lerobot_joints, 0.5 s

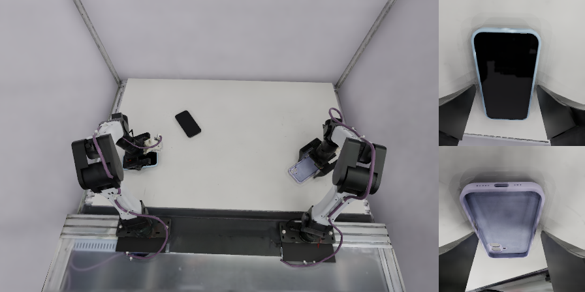R joints -15 102 60 -48 0 39, 268 -353 18, 1 0 -100, -81 -59 -1, 89. L joints 16 99 60 -49 19 96, 284 371 23, 7 -30 -95, -98 -18 -2, 89. Camera -168 14 949, 49 2 -87, 3 -100 0
{"right_j1.pos": -14.9, "right_j2.pos": 101.8, "right_j3.pos": 60.3, "right_j4.pos": -48.1, "right_j5.pos": -0.2, "right_j6.pos": 38.6, "right_grip.pos": 99, "left_j1.pos": 15.9, "left_j2.pos": 99.5, "left_j3.pos": 59.6, "left_j4.pos": -49.4, "left_j5.pos": 18.9, "left_j6.pos": 95.8, "left_grip.pos": 99}

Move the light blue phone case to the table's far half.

{"right_j1.pos": -14.6, "right_j2.pos": 102.8, "right_j3.pos": 60.5, "right_j4.pos": -48.2, "right_j5.pos": -0.2, "right_j6.pos": 38.8, "right_grip.pos": 100, "left_j1.pos": 15.7, "left_j2.pos": 100.6, "left_j3.pos": 59.2, "left_j4.pos": -49.4, "left_j5.pos": 18.4, "left_j6.pos": 96.1, "left_grip.pos": 61}
